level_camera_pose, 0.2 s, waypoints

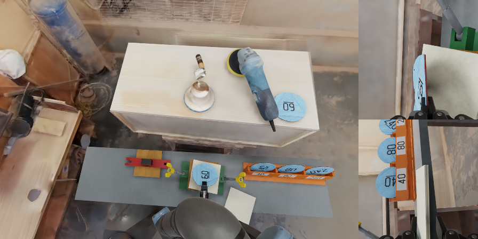R 236 1101 -160, 49 11 87, -6 99 -9, 28. L 84 908 24, 12 57 81, 2 82 -58, 5. Camera 1770, -3 94 35, 100 3 0
R559775210549511587494599491028 L521727256512557581502582442005

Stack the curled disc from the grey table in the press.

L521728256512557581502582442000
